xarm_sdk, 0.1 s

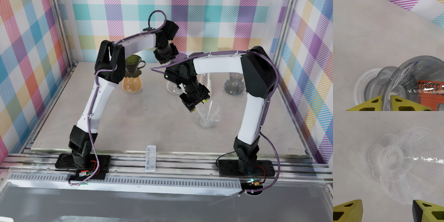R 222 -129 130, 37 -25 -90, 46 -79 41, 42. L 509 1 178, 65 -14 -75, 25 -89 38, 6. Camera -695 -44 843, 77 4 -63, 5 -100 0
right.set_servo_cartesian([221.7, -129.2, 129.8, 155.7, -10.1, 34.6])
right.set_gripper_position(387)
left.set_servo_cartesian([509.4, 0.7, 178.3, 152.9, -33.1, 31.0])
left.set_gripper_position(51)

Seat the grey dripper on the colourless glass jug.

right.set_servo_cartesian([243.6, -125.5, 97.3, 156.6, -12.5, 35.4])
right.set_gripper_position(383)
left.set_servo_cartesian([510.3, 0.6, 169.3, 152.4, -33.3, 31.3])
left.set_gripper_position(0)
